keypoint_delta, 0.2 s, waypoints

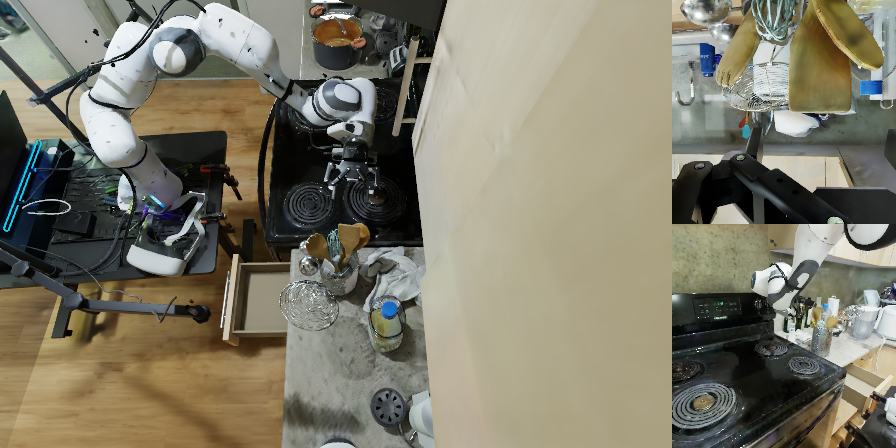R 25 859 488, -12 30 -94, 99 -3 -14, 87. Camera 1117, -1 90 44, 100 1 0

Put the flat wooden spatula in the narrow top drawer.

R495517460501501498511501502
